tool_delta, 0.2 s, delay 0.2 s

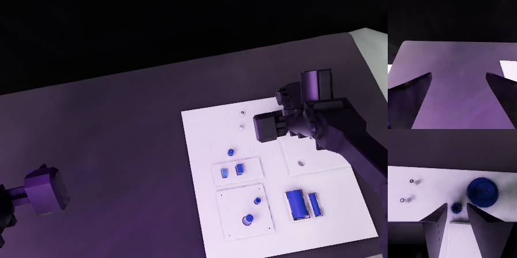R 214 707 341, -11 87 48, 97 0 22, 30. L -286 487 137, -14 68 72, 98 -3 21, 86. Camera 754, -1 91 41, 100 1 0

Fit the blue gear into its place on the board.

R494499512499501499501 L500500500500500500500
